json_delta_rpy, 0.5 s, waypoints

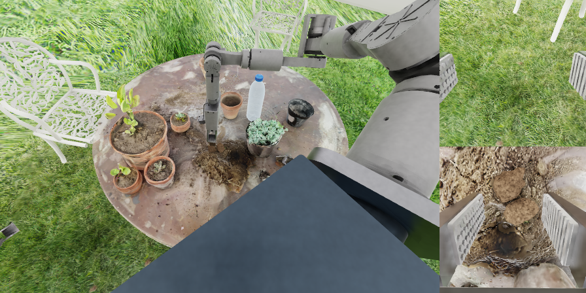R 464 -323 114, 0 0 -100, 74 -67 1, 46. L 602 450 41, 73 2 -68, 2 -100 -1, 81. Base. Head -36 54. Camera 47 -36 777, 45 -35 -82, -59 -81 1

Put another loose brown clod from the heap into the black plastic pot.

{"right": {"position": {"x": 1.4, "y": 8.4, "z": -8.9}, "rotation": {"roll": 0.0, "pitch": 0.0, "yaw": 1.3}, "grip": 0.60}, "left": {"position": {"x": 0.1, "y": 0.1, "z": 0.3}, "rotation": {"roll": 0.0, "pitch": -0.1, "yaw": 0.0}}, "base": {"forward": -0.2, "left": -0.1, "turn_left": 0.0}, "head": {"pan": 0.1, "tilt": -0.1}}
